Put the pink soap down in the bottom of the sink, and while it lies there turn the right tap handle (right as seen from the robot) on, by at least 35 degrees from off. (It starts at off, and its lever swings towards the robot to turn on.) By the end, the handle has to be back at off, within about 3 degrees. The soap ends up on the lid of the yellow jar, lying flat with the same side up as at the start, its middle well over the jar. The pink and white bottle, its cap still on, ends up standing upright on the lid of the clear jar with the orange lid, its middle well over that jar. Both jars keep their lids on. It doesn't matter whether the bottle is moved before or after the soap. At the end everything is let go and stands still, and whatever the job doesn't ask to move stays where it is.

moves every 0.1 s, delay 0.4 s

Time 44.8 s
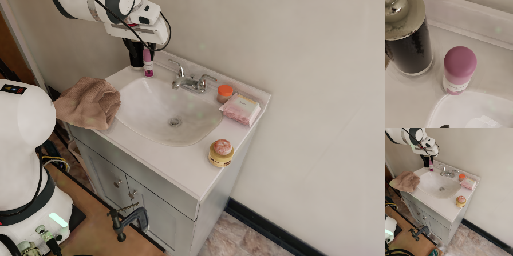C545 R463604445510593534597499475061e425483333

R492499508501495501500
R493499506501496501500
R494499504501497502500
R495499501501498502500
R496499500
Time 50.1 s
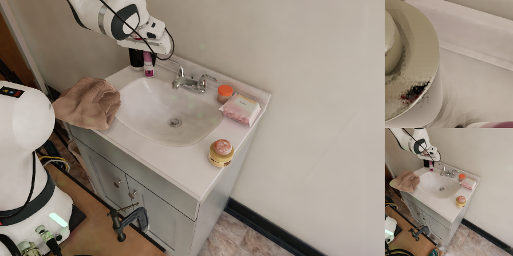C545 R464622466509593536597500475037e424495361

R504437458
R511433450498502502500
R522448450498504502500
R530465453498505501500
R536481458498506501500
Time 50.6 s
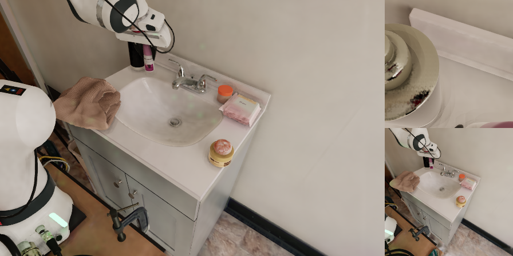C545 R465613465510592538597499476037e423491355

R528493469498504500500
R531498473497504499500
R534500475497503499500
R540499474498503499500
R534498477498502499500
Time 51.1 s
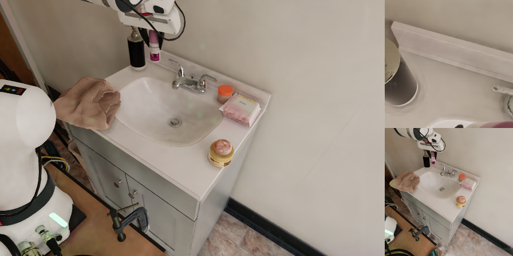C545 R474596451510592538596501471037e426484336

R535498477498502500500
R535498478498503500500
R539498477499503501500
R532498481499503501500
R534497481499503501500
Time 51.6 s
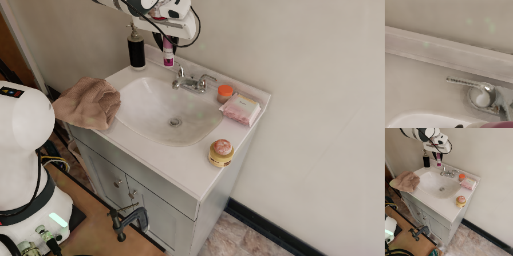C545 R487596444513592536594500466037e428483334

R536497481499503501500
R542497480498503501500
R535497484498503501500
R537498483498503501500
R538498482
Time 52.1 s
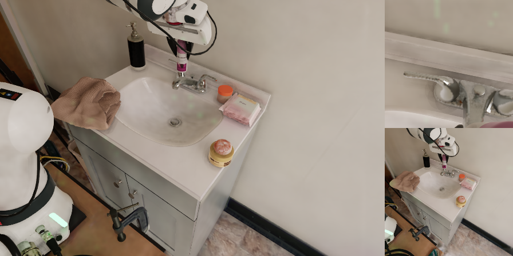C545 R500596436515592536593500462037e430483333

R543499479498502500500
R536499483
R534498482
R530498483
R529497483
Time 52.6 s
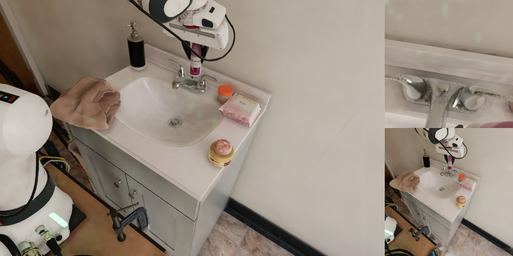C545 R512595429516592536591500459037e432484333

R527497484
R524498486
R518499491
R515500493
R514500494
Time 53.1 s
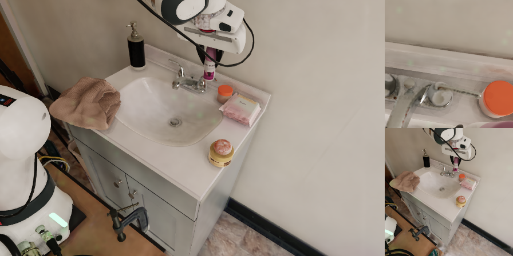C545 R523594422517592535590499457037e433484333

R514500494
R514499493
R514499493
R514499493
R512500494
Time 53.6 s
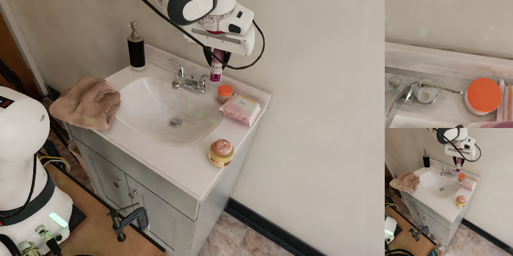C545 R528593418517592535590499457037e434484333

R510500496
R508501498
R506501499
R506501499
R506501499
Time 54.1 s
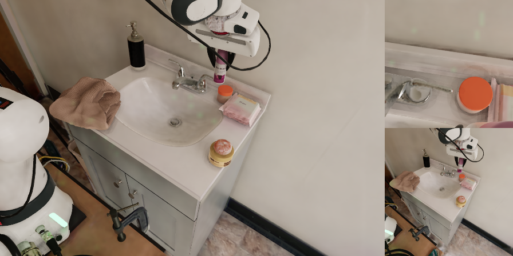C545 R530593416517592535590499457037e435484333

R506500499
R505500500
R502500500
hold
hold
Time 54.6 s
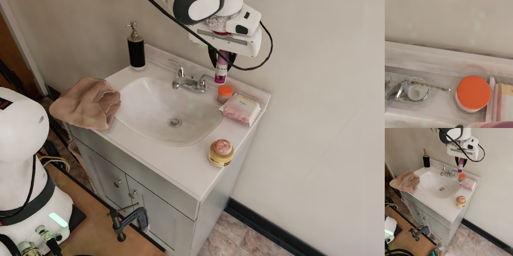C545 R531593416517592534591500458037e435484333

hold
hold
hold
hold
R503503507
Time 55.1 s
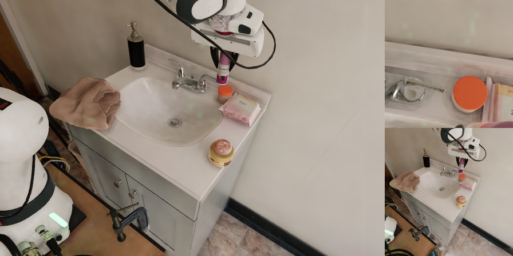C545 R532593416516593533591499458037e435485334

R508506514
R515511526
R523516534
R524518533
R525522532
R524523530
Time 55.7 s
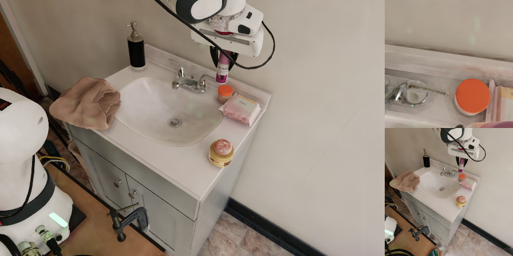C545 R532593418516592535591501457037e436486336

R519524523
R515523516
R510520508
R507515503
R506510500
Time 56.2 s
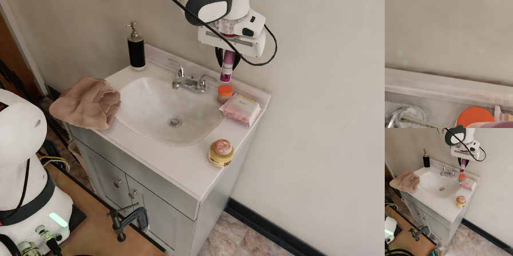C545 R538600429516593534591500457037e440491349

R505507500
R505505500
R505505500
R506505500
R506505500
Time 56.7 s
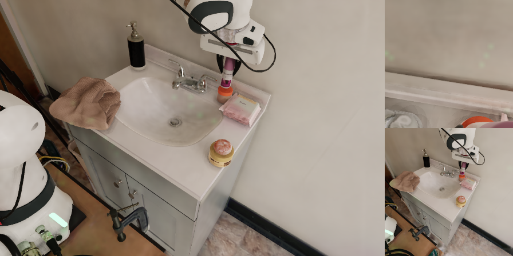C545 R540607431514593533591501458037e443496355

R506504500
R506503500
R506502500
R506501500
R504501500500501498524
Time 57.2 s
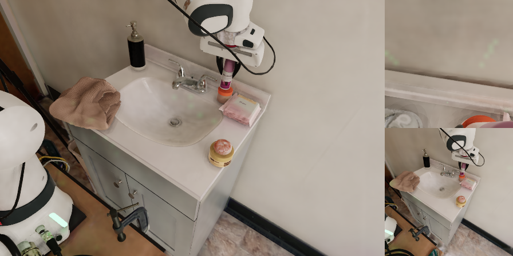C545 R540608431514593534591502458037e443496355

R502501500500501499524
R500501500500501500514
hold
hold
hold
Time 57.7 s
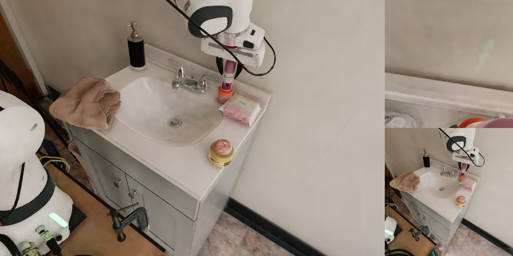C545 R541609431516593534591500458053e444497356

R497493495500500500505
R494486490500500500505
R490476481500500500510
R485467471500500500508
R476461458499500501511
R468459449499500501508
R465465451499500502507
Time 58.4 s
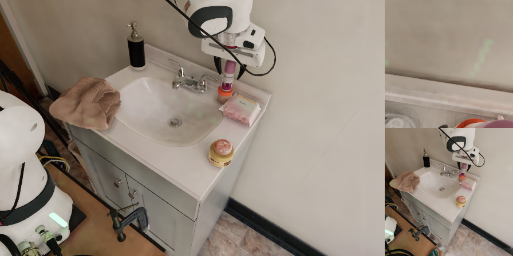C545 R542608431516593534590500457066e443496355

R465472457
R471483470
R477492481
R483497489
R487499493
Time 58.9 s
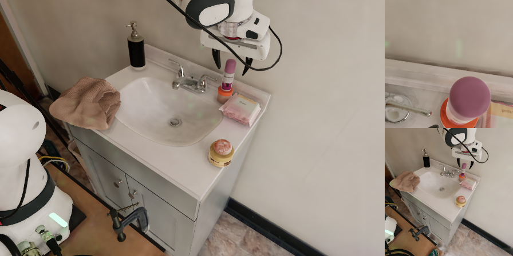C545 R539597420518592534590498457081e439489343

R490499494
R491498494
R492497494
R493497495
R495497496
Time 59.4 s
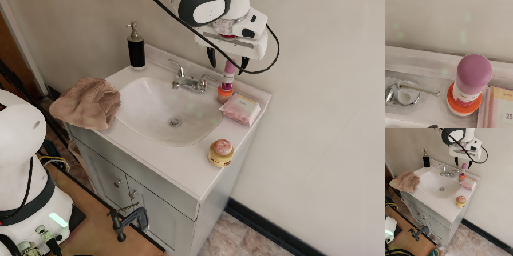C545 R535594415517592535590500457081e436485335

R497498497
R499499499
hold
hold
hold
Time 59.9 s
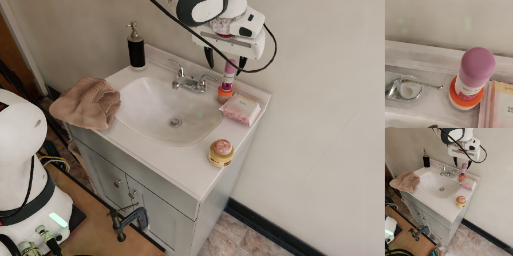C545 R533594414517593534590499457081e436485334

R501501501
R501501501
R501501501
R502501501
R502501501
R502501501
R502501501
R502501501
R502501501
R502501501
R502501501
R502501501
R502501501
R502500501
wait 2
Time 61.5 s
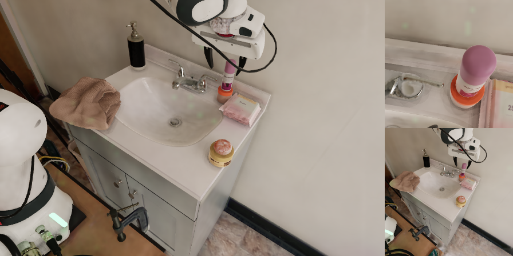C545 R533594414516593533590500457081e436485333

done
